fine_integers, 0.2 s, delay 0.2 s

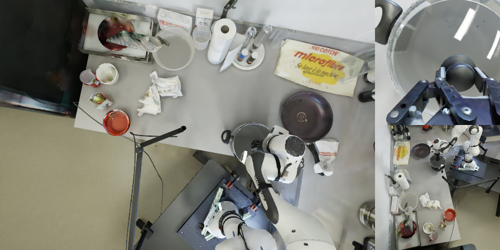R 406 169 162, -3 -7 -100, -86 51 -1, 46. Camera 212 496 1090, 3 3 -100, 66 -75 0
40611,16947,16206,15216,-26760,729,4642

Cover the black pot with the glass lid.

41188,17609,15655,15339,-26678,536,658
